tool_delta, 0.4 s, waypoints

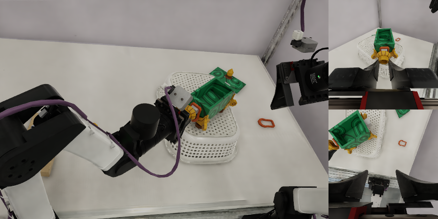R 413 464 537, -19 82 54, 94 0 33, 90. L 161 562 530, 67 0 74, 74 1 -67, 29. Camera 731, 14 71 69, 98 -19 0

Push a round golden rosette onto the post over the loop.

R500500500500500500501 L500502507500500500471
